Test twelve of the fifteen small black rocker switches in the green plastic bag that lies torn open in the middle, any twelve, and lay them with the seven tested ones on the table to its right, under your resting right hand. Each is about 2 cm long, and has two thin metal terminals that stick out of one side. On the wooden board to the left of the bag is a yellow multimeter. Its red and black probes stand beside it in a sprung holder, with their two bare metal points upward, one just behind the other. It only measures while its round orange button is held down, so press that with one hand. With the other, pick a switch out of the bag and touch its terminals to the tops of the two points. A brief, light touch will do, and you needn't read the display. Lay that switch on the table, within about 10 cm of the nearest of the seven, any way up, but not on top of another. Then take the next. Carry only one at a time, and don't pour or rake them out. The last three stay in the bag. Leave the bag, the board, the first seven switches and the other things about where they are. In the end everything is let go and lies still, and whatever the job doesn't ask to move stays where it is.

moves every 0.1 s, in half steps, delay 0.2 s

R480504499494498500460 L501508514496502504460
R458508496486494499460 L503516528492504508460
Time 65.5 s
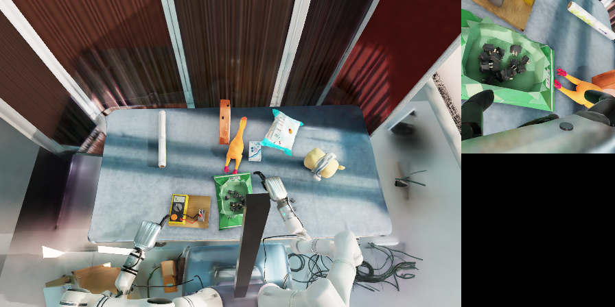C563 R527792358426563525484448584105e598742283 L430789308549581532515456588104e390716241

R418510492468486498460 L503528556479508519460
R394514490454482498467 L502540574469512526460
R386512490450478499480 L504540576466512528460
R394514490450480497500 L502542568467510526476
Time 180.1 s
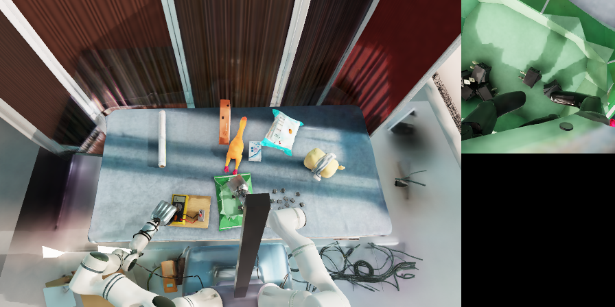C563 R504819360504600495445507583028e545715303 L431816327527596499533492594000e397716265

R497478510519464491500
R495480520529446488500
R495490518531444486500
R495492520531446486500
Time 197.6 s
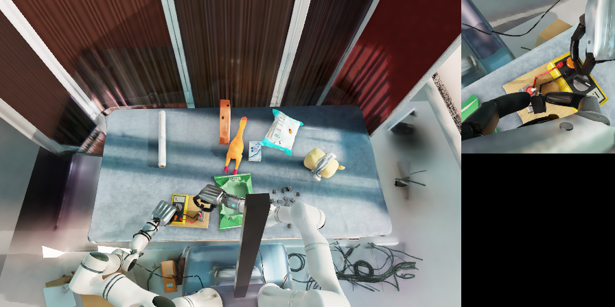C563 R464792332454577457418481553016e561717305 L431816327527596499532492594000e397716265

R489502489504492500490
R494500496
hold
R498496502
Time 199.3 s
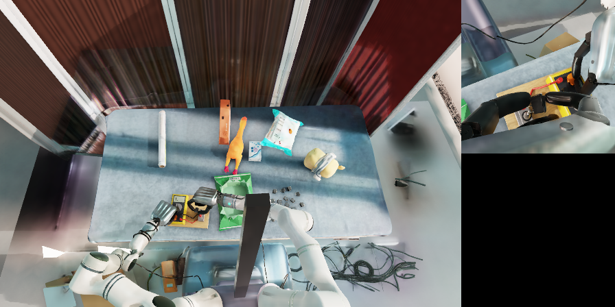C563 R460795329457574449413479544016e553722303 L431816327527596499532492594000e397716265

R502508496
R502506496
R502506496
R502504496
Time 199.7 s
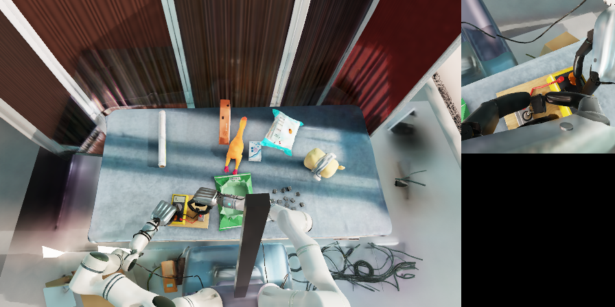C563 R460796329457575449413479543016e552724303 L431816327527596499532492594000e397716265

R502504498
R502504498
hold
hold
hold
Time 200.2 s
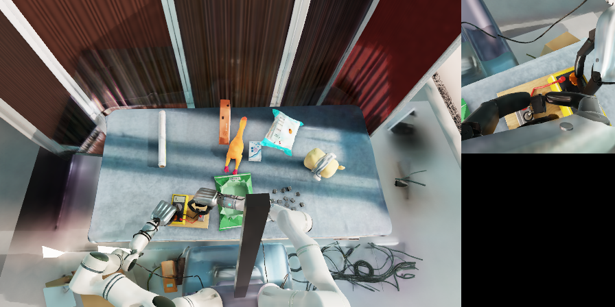C563 R460796329457575449412479543016e552724303 L431816327527596499532492594000e397716265

hold
R502500500492500500490
R502500500486500499490
R500500500508500498490
R498502496530498498490
R506478502514504501490
R515458513498508500490
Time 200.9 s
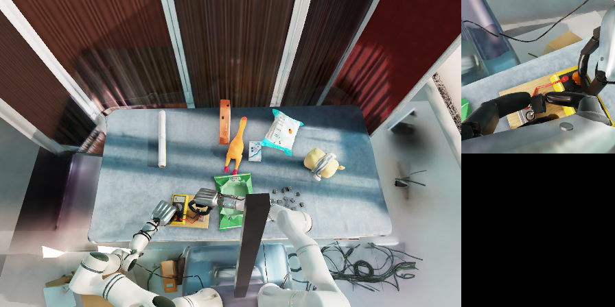C563 R460798328459577451412479542016e553723303 L431816327527596499532492594000e397716265

R558480531496516496490
R592508537494522492490
R616526544491528487490
R618528544491528487490
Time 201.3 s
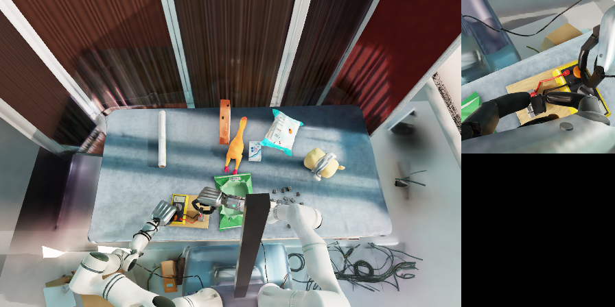C563 R468794330457579455414480547016e561717305 L431816327527596499532492594000e397716265

R622530545491532487490e579490492
R622532543489534485490e575492488
R618530542487534487490
R618528544491534487490
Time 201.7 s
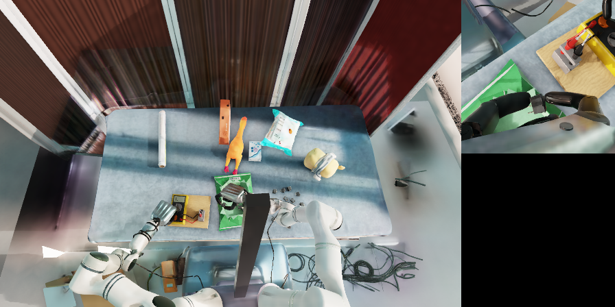C563 R492801338456580459424491564016e575714305 L431816327527596499532492594000e397716265

R620532542491532485490
R620532540489532487490
R610528540491528487490
R604526538493524488490
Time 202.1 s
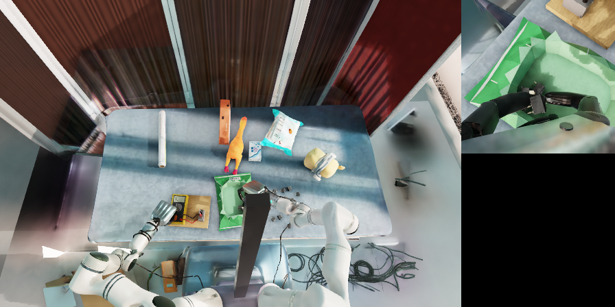C563 R515807346455581463440503580016e586713302 L431816327527596499532492594000e397716265

R583530530496518492490
R571538524496516492490
R538546510496510496490
R514548503
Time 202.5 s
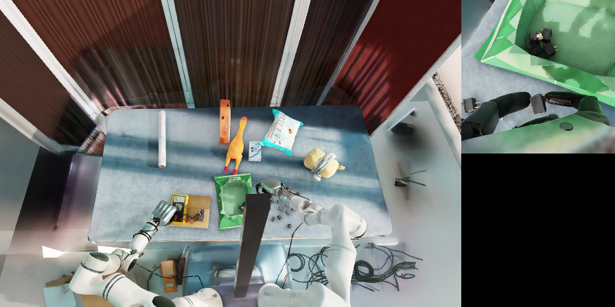C563 R534813353456583466454511588016e590713300 L431816327527596499532492594000e397716265

R502538498
R502526500
R500512502
R500504500
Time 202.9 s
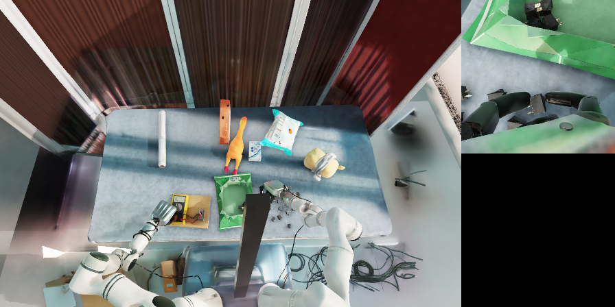C563 R538822354455583467456512589016e590720299 L431816327527596499532492594000e397716265

hold
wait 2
R500498502500502500521
R500498502500502500521
R500476502500500500514
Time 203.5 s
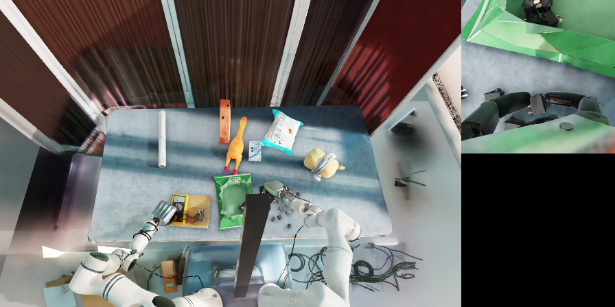C563 R537823354456583467456512589016e589721299 L431816327527596499532492594000e397716265

R500454502500500500505
R476438501497504488500
R471454488493506484500
R445444475485512481500
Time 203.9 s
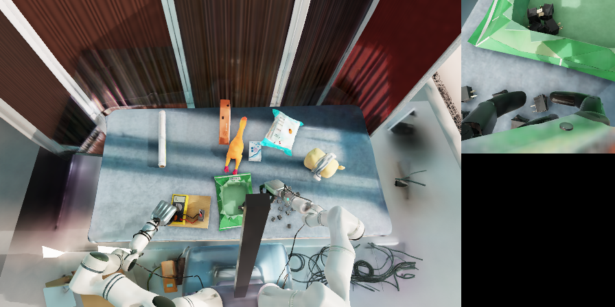C563 R538818353458584467457514589027e589715300 L431816327527596499532492594000e397716265

R469464480489510481500
R441466477489510475500
R426478460484512461500
R414490457484510465500
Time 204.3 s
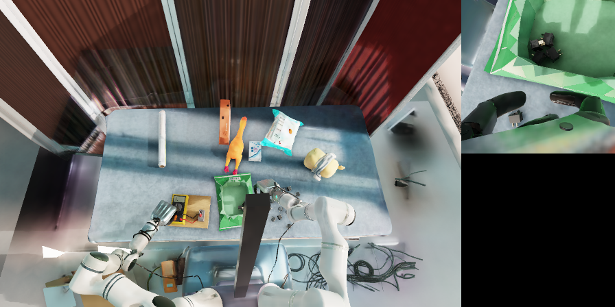C563 R529809349467587462464526590027e572698304 L431816327527596499532492594000e397716265

R436508463488508469500
R467520476493504484500
R489526487498500494500
R504518496
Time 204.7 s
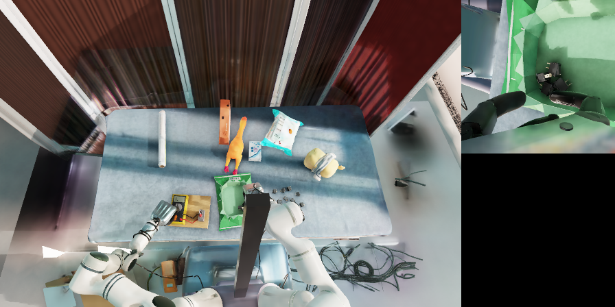C563 R515808343483588456477540589027e536690298 L431816327527596499532492594000e397716265

R502508496
hold
hold
hold
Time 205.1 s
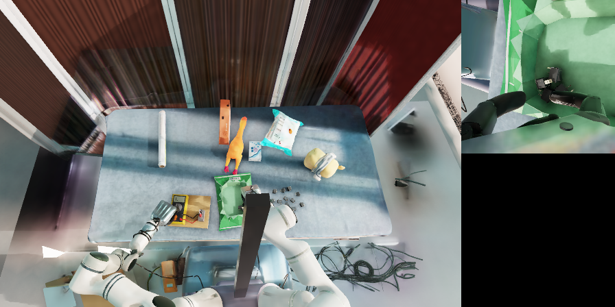C563 R515811342484588456478541589028e532692296 L431816327527596499532492594000e397716265

hold
R502514498
R500524498
R500528500
R500526500
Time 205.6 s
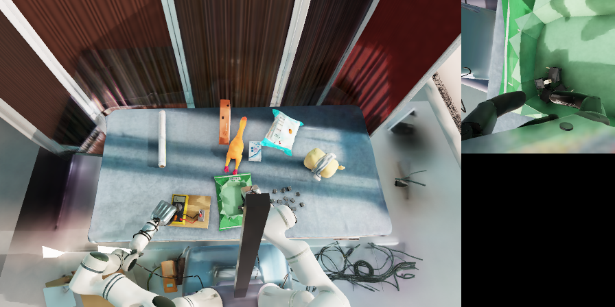C563 R515813342485588456478541589028e532693297 L431816327527596499532492594000e397716265

R502520500
R502516500
R500506502
R500504498
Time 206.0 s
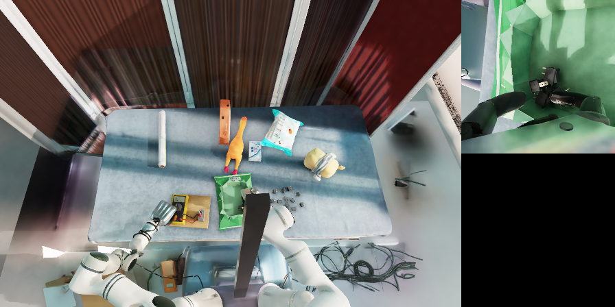C563 R515817342485588456478541589028e532697297 L431816327527596499532492594000e397716265

R502504496
R502504496
R502504494
R502504494
R502504494
R502504494
R500504494
R496504502
R491504510
R487504515
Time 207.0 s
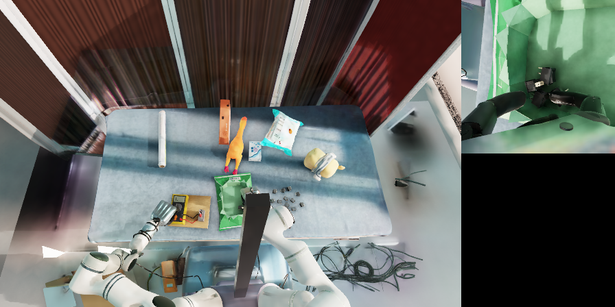C563 R515817343484589456478540589028e532698297 L431816327527596499532492594000e397716265

R483504519
R485502515
R489502509
R494498506
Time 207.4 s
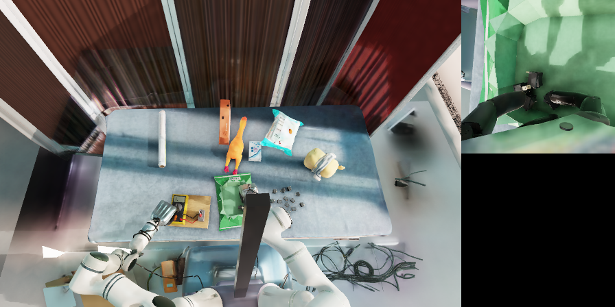C563 R512818346484588456478540589028e531700297 L431816327527596499532492594000e397716265

R496496502
R496486502504494500500
R496476504506488500500
R494478508520468499500
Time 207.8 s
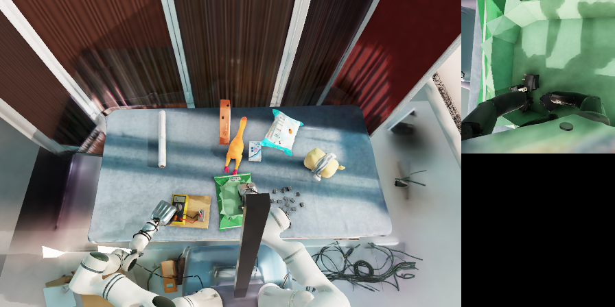C563 R511818347485588456478541589028e531701297 L431816327527596499532492594000e397716265

R495486510532450500500
R492494506534442500500
R491492510536440500500
R491494510538438500500
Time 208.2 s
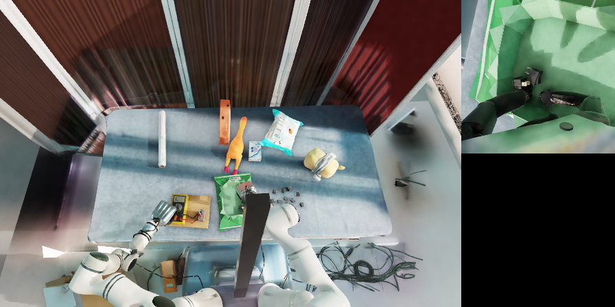C563 R511815348498594467455528585028e537700300 L431816327527596499532492594000e397716265

R494498508538438500500
R496502506534444500500
R498504506530450498500
R498502508526460497500
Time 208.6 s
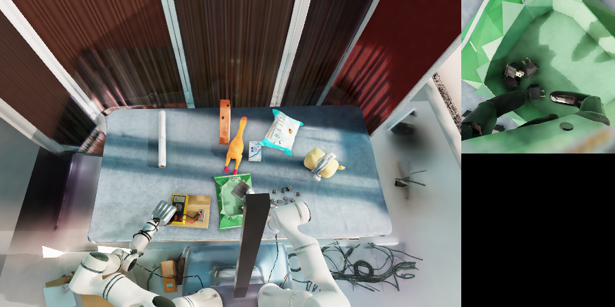C563 R510815349507600494422509562028e547706304 L431816327527596499532492594000e397716265

R498502506520466499500
R498502504514476501500
R500502504510484499500
R498500502504492498500
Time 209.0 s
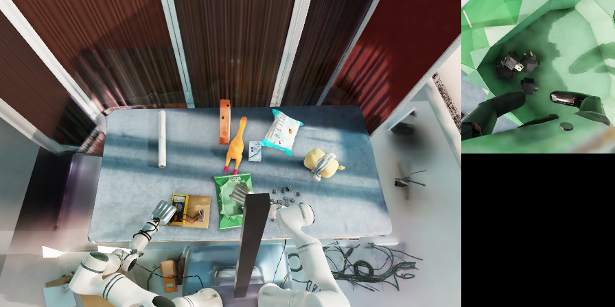C563 R509815350507599513408501540028e551713305 L431816327527596499532492594000e397716265

R498498504
R500498504
R500498504
hold
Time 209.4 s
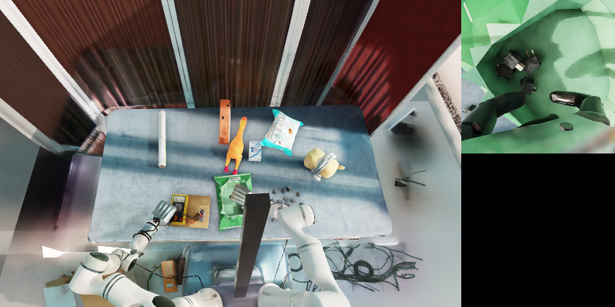C563 R509816351507599516406501535028e552714305 L431816327527596499532492594000e397716265

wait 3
R500480500
R500462500
R496446504481506511500
R494442502463514520500
R500446506463514518500
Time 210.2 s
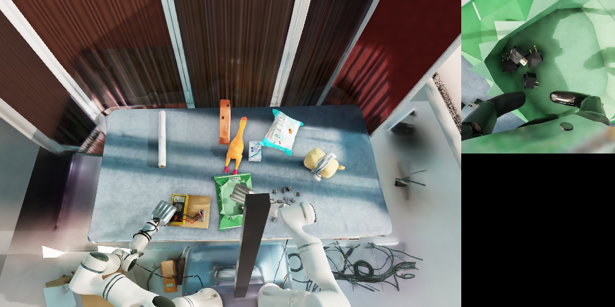C563 R510812350505599512407501536028e552710305 L431816327527596499532492594000e397716265

R496456502463512518500
R498464500471508514500
R502470500478506509500
R502478500484506507500
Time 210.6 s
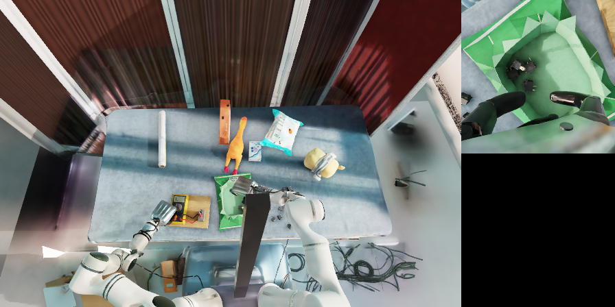C563 R508802350491598483411499546028e556702306 L431816327527596499532492594000e397716265

R502482502492504504500
R500490500
R500496502
hold
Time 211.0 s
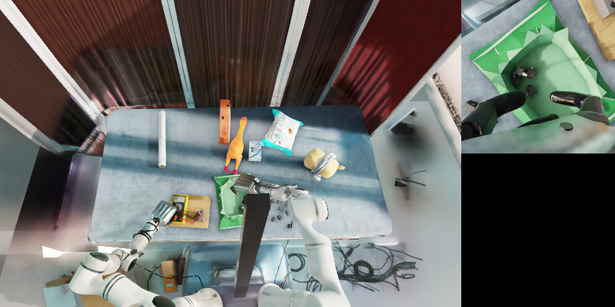C563 R509798349485595473413500549028e558700306 L431816327527596499532492594000e397716265

hold
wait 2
R504508496498508498500
R508516492494518496500
R509520488490536491500
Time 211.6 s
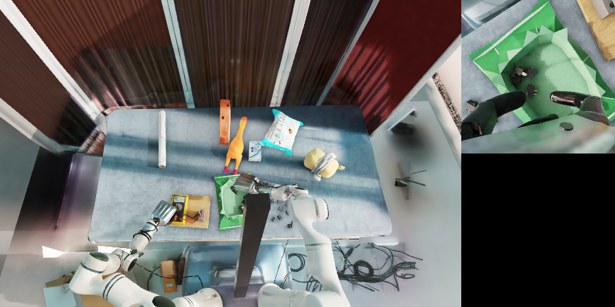C563 R509798350486595473413501550028e558699306 L431816327527596499532492594000e397716265

R511522489489548487500
R509522486485550489500
R507520490487548489500
R505520488489544489500
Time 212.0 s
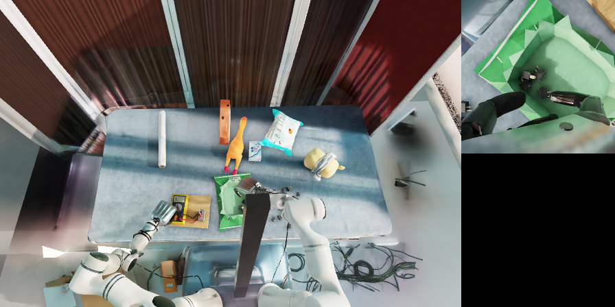C563 R512803347486595471429511570028e553695304 L431816327527596499532492594000e397716265

R505522486488542491500
R506522492490538491500
R504522492491534489500
R502522494490528491500
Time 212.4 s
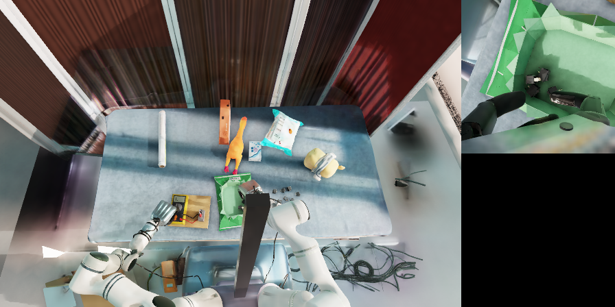C563 R514807346483593468455521587028e540693300 L431816327527596499532492594000e397716265

R500522496492526492500
R502528498496518494500
R498532496498510498500
R502532496
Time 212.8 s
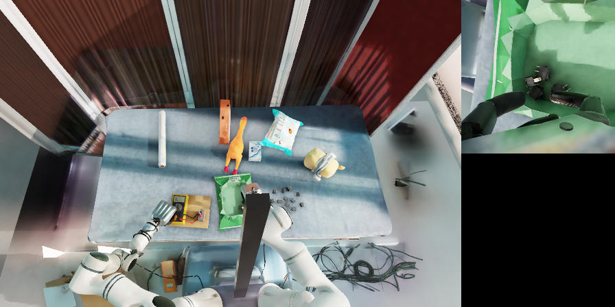C563 R514811345482592466474528592028e529695295 L431816327527596499532492594000e397716265

R502528498
R504522500
R502516500
R502508500
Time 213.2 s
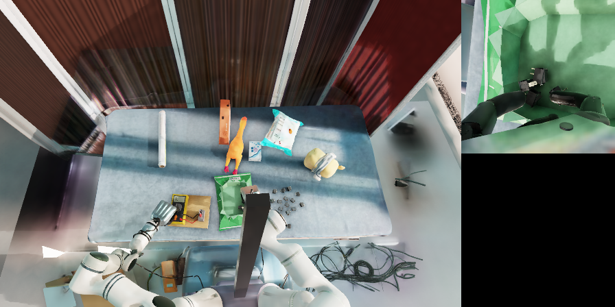C563 R514817344482592466477529593028e527700294 L431816327527596499532492594000e397716265

R502506498
R502504496
R502504496
R502504496
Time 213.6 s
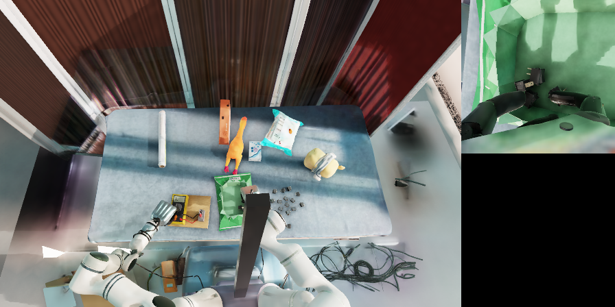C563 R514818345481593467477529593028e527702294 L431816327527596499532492594000e397716265

R502504496
R502504494
R502504494
R498506502
R493506510
R487506517
R487504519
R489504515
R493504512
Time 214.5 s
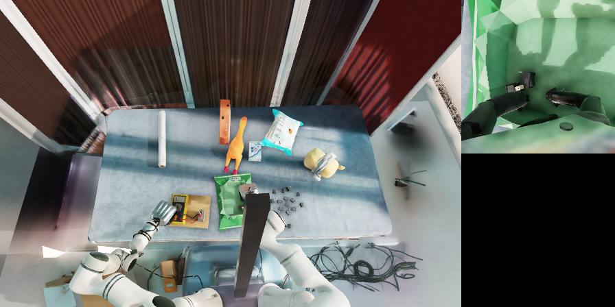C563 R512818348481593467477529593028e526703294 L431816327527596499532492594000e397716265

R498502506
R502500500
R502490498500494498500
R500480500504490498500
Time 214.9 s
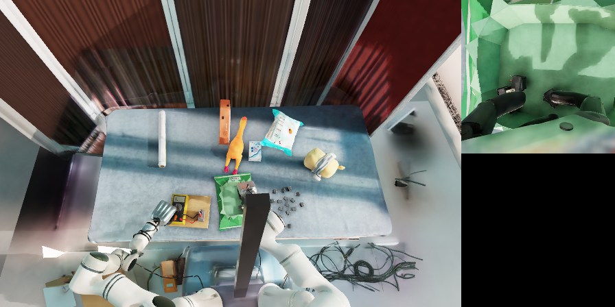C563 R510818351481592467477529593028e526704294 L431816327527596499532492594000e397716265

R496480506514470501500
R494484508522450503500
R496492508524442503500
R494492508524440501500
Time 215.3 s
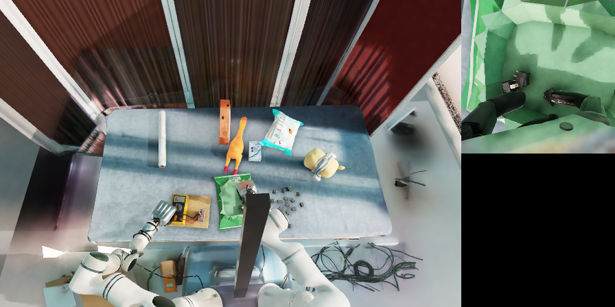C563 R510816350488595470463524590028e530703297 L431816327527596499532492594000e397716265

R493494510526438501500
R497494514526438501500
R499498510522446501500
R498500508520452501500
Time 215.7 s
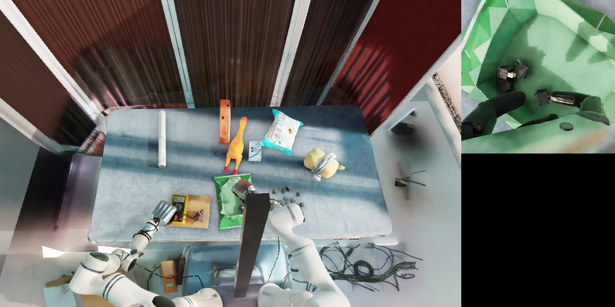C563 R509815352498599483428510568028e543707303 L431816327527596499532492594000e397716265

R498502504516460501500
R498502504514468501500
R498502504510478501500
R498502502506484500500
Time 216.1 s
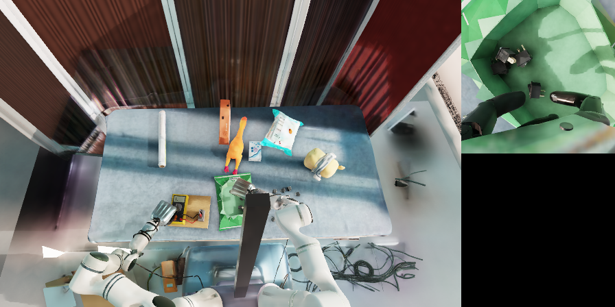C563 R509815354500600496410502543028e550713304 L431816327527596499532492594000e397716265

R500500500504492500500
hold
hold
R498496502
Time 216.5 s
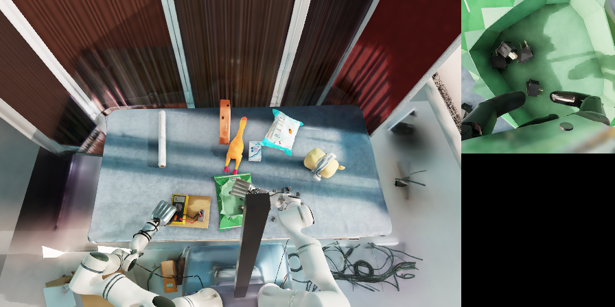C563 R509815354501600500406501535028e552717304 L431816327527596499532492594000e397716265

R498496502
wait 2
R502502498497500490492
R504506496491500479492
R506506496491498476500
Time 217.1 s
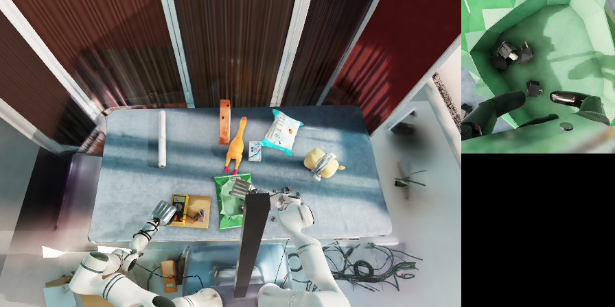C563 R509816354502600500406502535028e551716304 L431816327527596499532492594000e397716265

R508506496495498478500
R506518496497498486500
R502528500
R504532498
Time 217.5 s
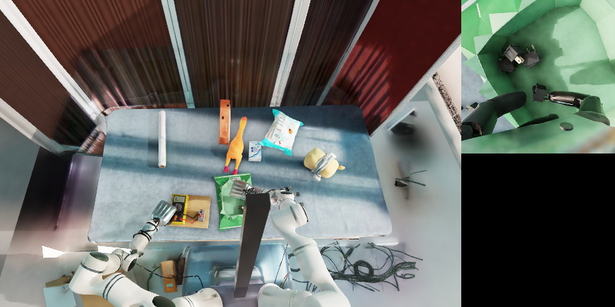C563 R509817353515599494408516534025e546712303 L431816327527596499532492594000e397716265

R506526496
R502514498
R502506498
R502502498
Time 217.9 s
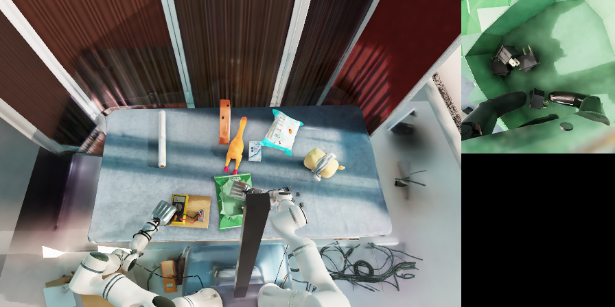C563 R509821353516598494408517534025e546716303 L431816327527596499532492594000e397716265

R502502498
hold
R502502498502500500477
R502502498502500500477
R500500498498502500488
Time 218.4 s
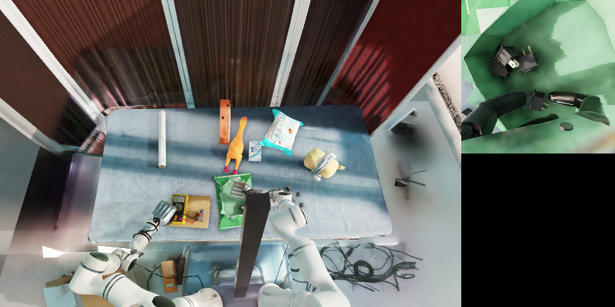C563 R510822353517598494408518534020e546716303 L431816327527596499532492594000e397716265

R500500500500500500488
R500480502502498498488
R500458500
R467430488504492506490
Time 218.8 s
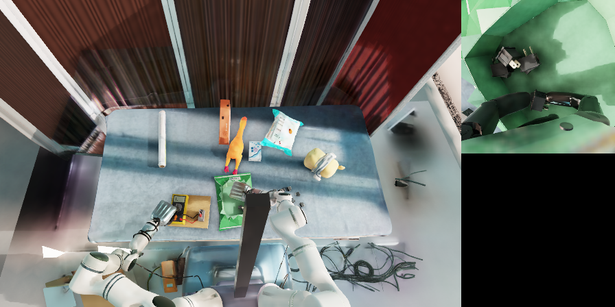C563 R510822352517598494408518534015e546715303 L431816327527596499532492594000e397716265

R439418473503482512490
R408426455505476518490
R397440448507472518490
R391450438505470518490
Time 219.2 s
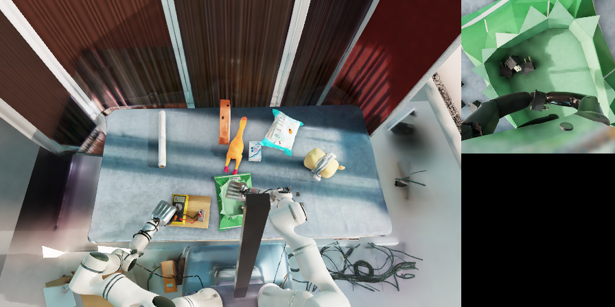C563 R503809348513599497405513527015e543705303 L431816327527596499532492594000e397716265

R391448442507468518490
R403454445505472516490
R411460449503476514490
R428470458503482510490
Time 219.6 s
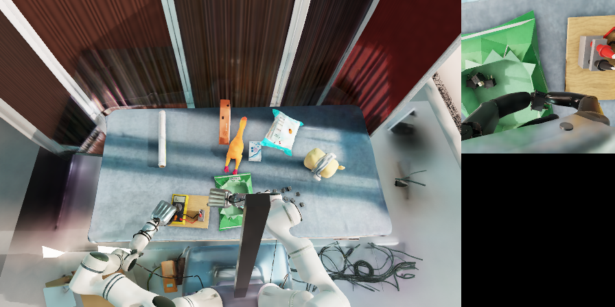C563 R482799337500600502400500507015e538700300 L431816327527596499532492594000e397716265

R440476465504486508490
R459488476502492506490
R469496482500494504490
R484500491
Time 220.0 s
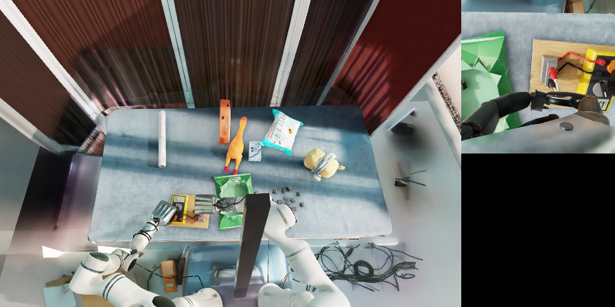C563 R469793330493600504400493495015e534699298 L431816327527596499532492594000e397716265

R492500496
hold
hold
hold
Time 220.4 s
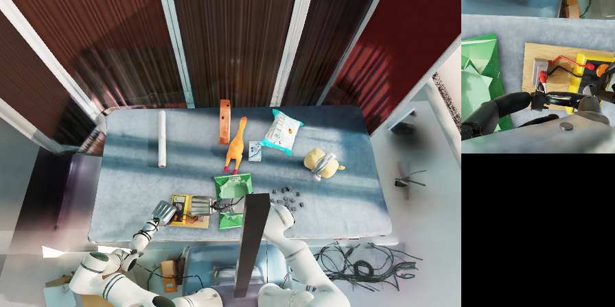C563 R466793328492600504401492493015e533700298 L431816327527596499532492594000e397716265

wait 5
R502504500502492500490
R502506500502484498490
R508510502502482496490
R506510502504482496490
R506514502502488498490
R506518500
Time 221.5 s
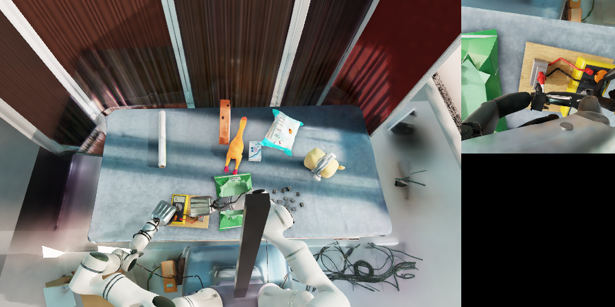C563 R465793328492600505402493483015e533703298 L431816327527596499532492594000e397716265

R506518500
R504516500
R504512502
R506510500
